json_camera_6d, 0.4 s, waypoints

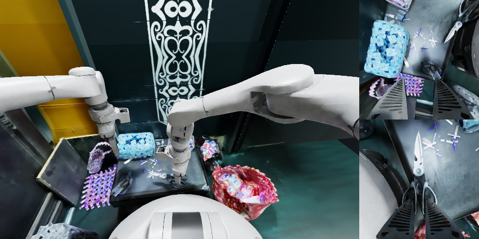R -1 292 708, 0 78 63, 25 -60 76, 26. L -304 136 702, -1 78 63, 38 58 -72, 73. Base. Camera 971, 0 -78 -62
{"right": {"position": [-0.001, 0.292, 0.708], "rotation": [-0.967, -0.161, 0.196, 0.253, -0.605, 0.755], "gripper": 0.026}, "left": {"position": [-0.304, 0.136, 0.702], "rotation": [0.925, -0.233, 0.300, 0.380, 0.581, -0.720], "gripper": 0.073}, "base": [0.000, 0.000, 0.000]}

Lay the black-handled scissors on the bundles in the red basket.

{"right": {"position": [0.024, 0.280, 0.699], "rotation": [-0.966, -0.163, 0.201, 0.259, -0.598, 0.759], "gripper": 0.013}, "left": {"position": [-0.305, 0.136, 0.702], "rotation": [0.925, -0.233, 0.300, 0.380, 0.581, -0.720], "gripper": 0.072}, "base": [-0.001, 0.000, 0.001]}
